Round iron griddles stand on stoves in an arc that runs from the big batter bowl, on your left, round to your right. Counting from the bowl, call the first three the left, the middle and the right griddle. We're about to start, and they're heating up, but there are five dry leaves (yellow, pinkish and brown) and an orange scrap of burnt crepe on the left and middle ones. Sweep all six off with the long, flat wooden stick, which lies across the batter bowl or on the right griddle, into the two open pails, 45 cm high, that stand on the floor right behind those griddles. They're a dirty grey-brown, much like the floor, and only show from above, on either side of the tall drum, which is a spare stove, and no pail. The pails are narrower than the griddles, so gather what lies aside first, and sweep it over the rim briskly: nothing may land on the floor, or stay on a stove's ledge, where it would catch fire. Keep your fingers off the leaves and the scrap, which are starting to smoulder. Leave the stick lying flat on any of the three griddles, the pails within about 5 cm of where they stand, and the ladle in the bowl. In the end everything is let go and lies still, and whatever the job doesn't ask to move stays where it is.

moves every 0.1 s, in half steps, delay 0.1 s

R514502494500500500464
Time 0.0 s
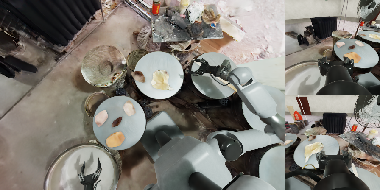C582 R581689333431557545554498584088e681650221 L419693175477560577596502527088e506655063

R528504488498500498464
R560508478496502496474
R582510470496504494492e510458438
R608514463494506494500e508444422
R616518453492504492500
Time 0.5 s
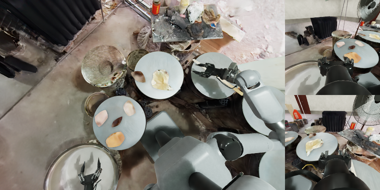C582 R594691327433560544554499584053e682647211 L419693175477560577596502527088e506655063

R626516455492506490500
R622514455492506492500
R622514455494506492500e492462438
R624516455494506492500e490468444
R624516455492506490500
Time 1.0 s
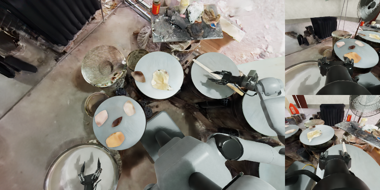C582 R624695314438567542557501582053e681638193 L419693175477560577596502527088e506655063

R624514455492506492500
R626514455492506492500e492500466
R628516453492506492500e492508472
R622512457494506494500
R624514455494506492500
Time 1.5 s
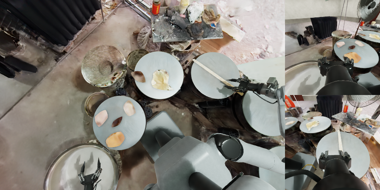C582 R655698302445574538559502581053e678635184 L419693175477560577596502527088e506655063

R626516453494506492500
R628516451492506492500
R616514455492506492500
R602512461494506492500
R570510474496504496500
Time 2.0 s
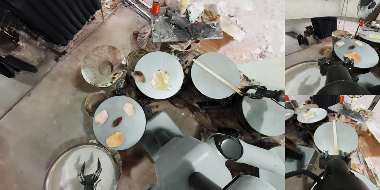C582 R684702290451580536562503578053e678632183 L419693175477560577596502527088e506655063

R548506482
R524504492
R510502498
Re500492502
hold
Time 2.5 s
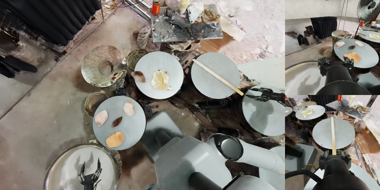C582 R692703287453581535563503577053e678632184 L419693175477560577596502527088e506655063

hold
hold
hold
R500512502
R500524504
R500542506
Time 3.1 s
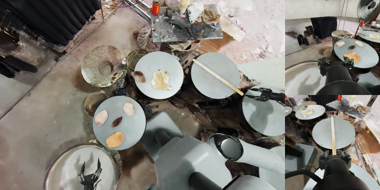C582 R692704287453581535563503578053e678631185 L419693175477560577596502527088e506655063

R500556508500498498500
R498554506
R498544504
R500530500e502498510
R500518500e502492508
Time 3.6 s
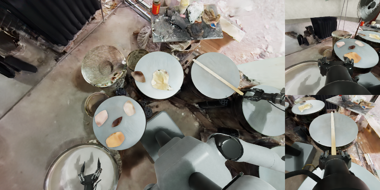C582 R692716288453581535562502578053e679636187 L419693175477560577596502527088e506655063

R502508498
hold
hold
hold
R500500500500500500460
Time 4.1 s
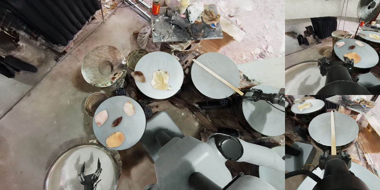C582 R692718288453581535562503578053e679635188 L419693175477560577596502527088e506655063

R500500500500500500460
R500500500500500500460
R500500500500500500476
R500500500500500500476
R500500500500500500476
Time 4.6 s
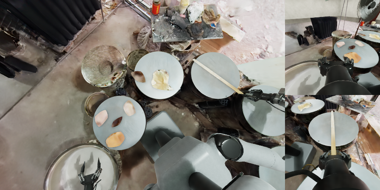C582 R692718288453581535562503578026e679634188 L419693175477560577596502527088e506655063

R500486500
R500472500
R486450502502496500490
R472436500504490500490
R426446502504474498490
R388464505502460498490
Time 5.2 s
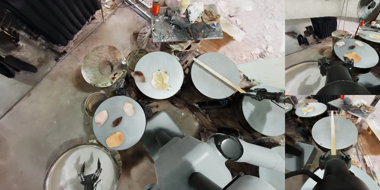C582 R688708288452581533558501581026e679631187 L419693175477560577596502527088e506655063

R354484507500448498490
R346494507500444498490
R344498505498442500490
R348498505498444500490
R366502505500452498490e510514560
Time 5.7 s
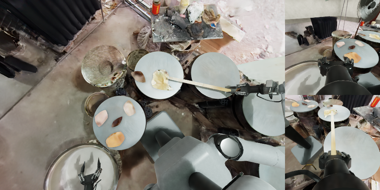C582 R653705291443582509517501599026e680628195 L419693175477560577596502527088e506655063

R384502501500458498490e508520556
R418500500500470500490
R444500502502480500490
R478500500502492500490
R490496500
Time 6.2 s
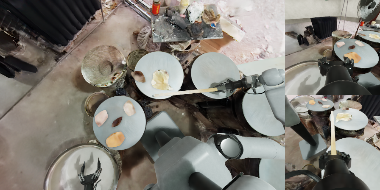C582 R632706291444583493489501599026e682630207 L419693175477560577596502527088e506655063

R498496500
hold
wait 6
R498522502
R498544502500500498490
R500544500
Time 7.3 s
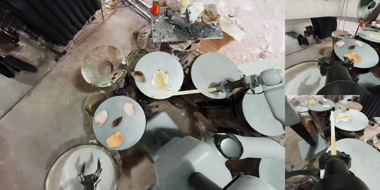C582 R631708292444583493489500599026e682631208 L419693175477560577596502527088e506655063

R500528498
R492512544500500496490
R486504590
R483500626e489528622
R489502636500502496490e479530628
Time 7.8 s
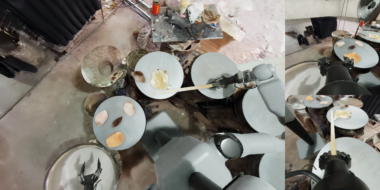C582 R628713303446584492487501599026e681633220 L419693175477560577596502527088e506655063

R485500646
R485500646
R467500646502502498490
R447500648502504496490
R409500642
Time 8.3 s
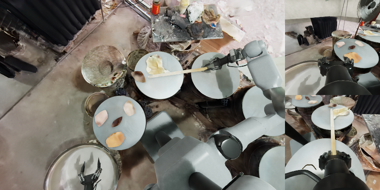C582 R619713338447585492487501599026e669638254 L419693175477560577596502527088e506655063

R385500637500506496490
R363500625500510496490
R351500615500514496490
R347488595500520494490e382478577
R344474583502524494490e388470561
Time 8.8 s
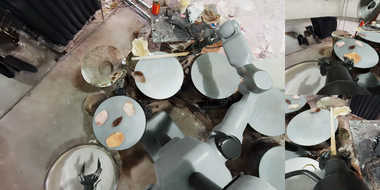C582 R584712370450586496494502600026e642640283 L419693175477560577596502527088e506655063

R416462546502512496490
R478458514
R520476484
R510492454500504500490
R503502400
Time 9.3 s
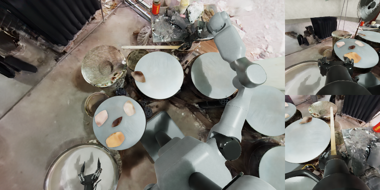C582 R570704375451587501504501600026e634635287 L419693175477560577596502527088e506655063

R499500362500500500490
R497500342500500500490
R491500338502500500490
R493498338
R495498336500498500490
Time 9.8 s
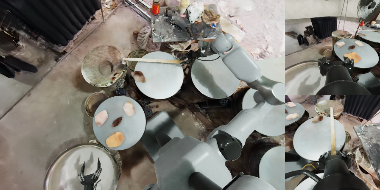C582 R572705342451587504509501600026e661637265 L419693175477560577596502527088e506655063

R495498338500500500490
R497500340500500500490
R501504342500500498490
R509508338500502496490e535422388
R507510354
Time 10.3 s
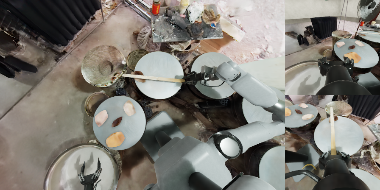C582 R573704303450586506512500599026e677633239 L419693175477560577596502527088e506655063

R503510374498500496490
R500508412
R502508442
R502504474
R500502492e502508490
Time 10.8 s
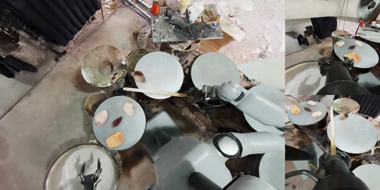C582 R574705280452587505513501599026e680625221 L419693175477560577596502527088e506655063

Re502510496
hold
hold
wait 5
R500522500500500502490
R500546500
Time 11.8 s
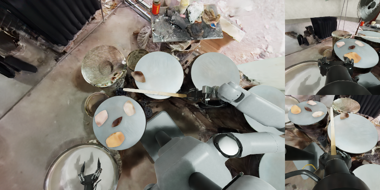C582 R574706280451587505512501599026e680625220 L419693175477560577596502527088e506655063

R502542498e504528504
R502528498e506538504
R522508548500506500490
R548500592500512498490
R575496654502512498490
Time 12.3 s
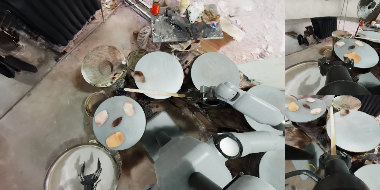C582 R576713284451587505514502599026e680630225 L419693175477560577596502527088e506655063

R583498680e486536576
R563498710502504498490e469548618
R533496722502504498490
R509496728
R505498732500506498490
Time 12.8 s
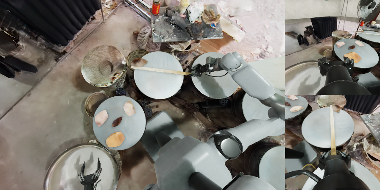C582 R588713331453588506514501599026e671637250 L419693175477560577596502527088e506655063

R503488730500506498490
R503474732502508498490
R509460644502508502490e392482589
R514454560500508504490e458470530
R514470496500502500490
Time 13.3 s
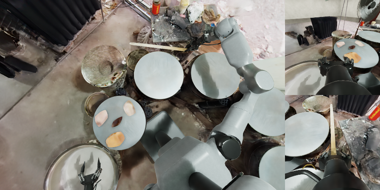C582 R585708375454588506515501599026e644639282 L419693175477560577596502527088e506655063

R488490462500494500490
R462498416500484500490
R445496386500478500490
R437496366500474502490
R433498364502472502490
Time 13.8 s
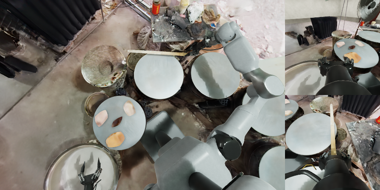C582 R580705359453588502506501600026e653638275 L419693175477560577596502527088e506655063

R433498362502472502490
R433496362500472500490
R435496362500474500490
R435498362500474502490
R437498360500474502490
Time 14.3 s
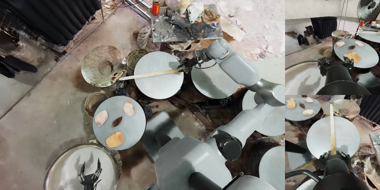C582 R564705325454588491484501599026e661638266 L419693175477560577596502527088e506655063

R439498362500472500490
R439498362500472500490
R439498364500474502490
R441498362500474502490
R441498360500474500490
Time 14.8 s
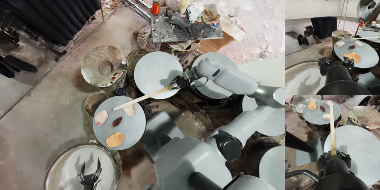C582 R549705291456588481463501593026e662638265 L419693175477560577596502527088e506655063

R441498360500474500490
R441500360500472502490
R445502364500474502490
R447504368500474500490
R459508390502478498490
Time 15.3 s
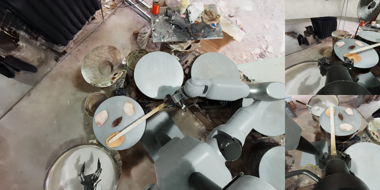C582 R533705257460587471443501582026e654635274 L419693175477560577596502527088e506655063

R467514406502482498490
R478512434500488500490
R488510456500490500490
R494506480e478478508
R498502490e488480502
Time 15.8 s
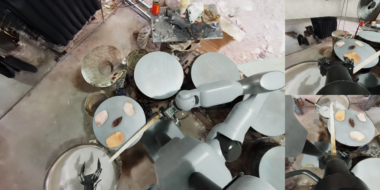C582 R526707239464588468434501575026e640624283 L419693175477560577596502527088e506655063

hold
hold
hold
R500520500500500498490
R502544500
R504542500502500496490
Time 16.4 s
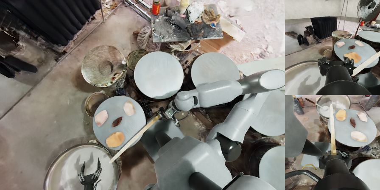C582 R526710239465588468433500574026e637621283 L419693175477560577596502527088e506655063

R502528500e476470506
R494510536502506498490e484460498
R490500578502512496490
R483496598504514498490
R481496596504514498490
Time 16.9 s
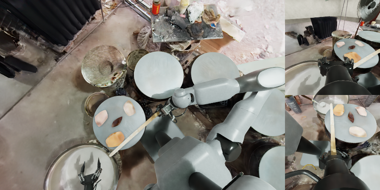C582 R525714247466589470436501577026e634616284 L419693175477560577596502527088e506655063

R481494600504516498490e484466496
R479494606504516498490e476458498
R496496534504504498490
R512498456502494498490
R514472436498492500490
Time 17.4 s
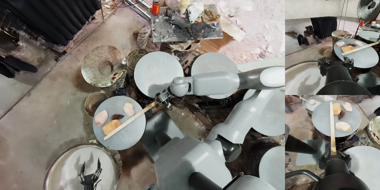C582 R522713263465591476443500582026e632610283 L419693175477560577596502527088e506655063

R506440462498494502490e512458476
R498456490e506460480
R502486500
R504502498
hold
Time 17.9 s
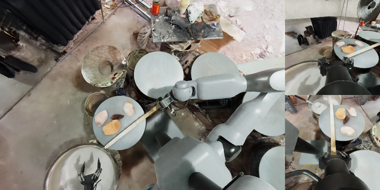C582 R523706256466590474440501580026e634606280 L419693175477560577596502527088e506655063

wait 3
R508498518500504500490
R516496536500506500490
R530494576500514500490
R541494606500520500490e544496470
R547496624500524498490e540494468
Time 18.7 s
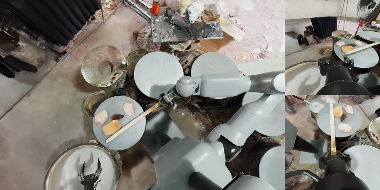C582 R528705265465590475445501583026e640608278 L419693175477560577596502527088e506655063

R551496630502522498490
R549498628502522500490
R549498622502522498490
R543498606502520498490e510496490
R536500592502518500490e502490494
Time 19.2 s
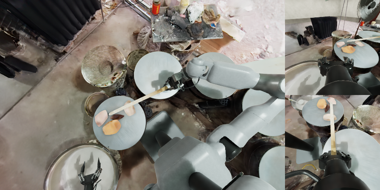C582 R541705295462591483460501592026e648610272 L419693175477560577596502527088e506655063

R526502564500512500490
R518500542500508500490
R508522520
R504544508
R504542500500500496490e480492512
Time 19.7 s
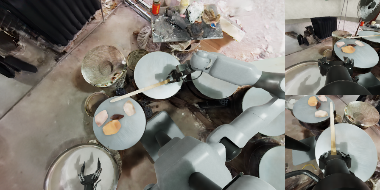C582 R545708307461591486467500595026e649610271 L419693175477560577596502527088e506655063

R504528502e480486510
R544512488500498496490
R590506474
R594500465500494498490
R580498464500486500490
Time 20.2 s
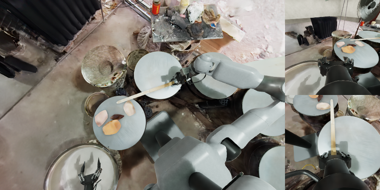C582 R558713304464592486466501594026e655614268 L419693175477560577596502527088e506655063

R544496470500480500490
R516496480502476500490
R468498486502468500490
R432502488500464498490
R372504493500456498490e343396603
